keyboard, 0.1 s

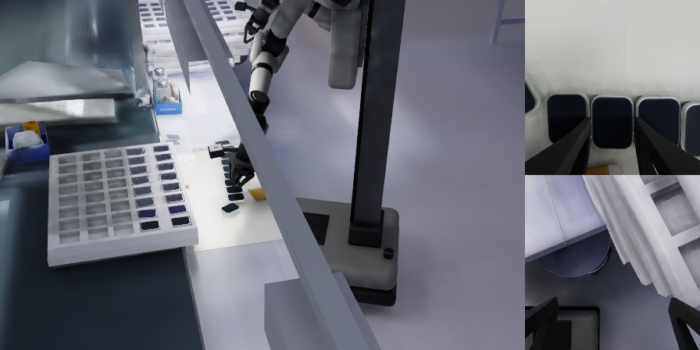R -54 934 2516, -49 86 11, 20 -2 98, 89. L -81 1048 1611, -34 93 -11, -20 5 98, 35. Base. Camera 1079, 0 53 85, 100 0 0

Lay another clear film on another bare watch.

L> z12
